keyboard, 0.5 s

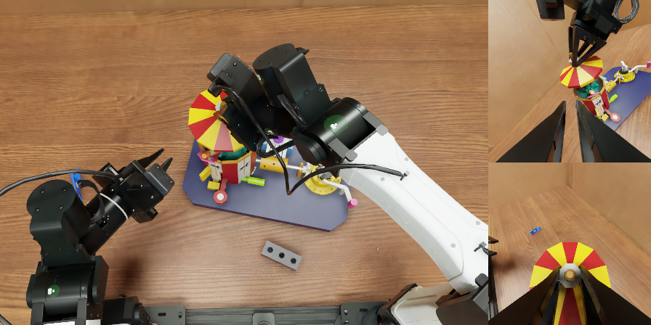R -33 615 308, -64 66 40, 53 0 85, 26. L -132 613 221, 55 28 79, 65 46 -61, 17. Camera 886, 0 94 33, 100 0 0

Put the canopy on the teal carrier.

R> r1 z13 L> x1
